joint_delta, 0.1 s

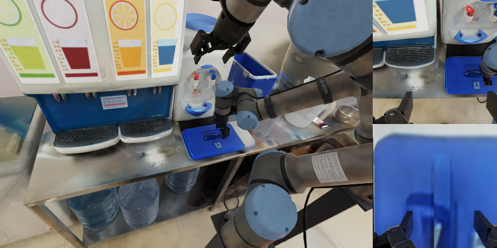R joints -33 -132 -89 -60 83 147, 478 133 62, -1 -23 -97, -100 0 1, 74. L joints -46 -53 -110 -85 71 40, 371 360 537, 48 1 -88, 0 -100 -1, 87. Camera -79 616 765, 65 -31 -69, -32 -94 12

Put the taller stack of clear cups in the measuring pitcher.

R500510508481500500513 L500500500500500500501
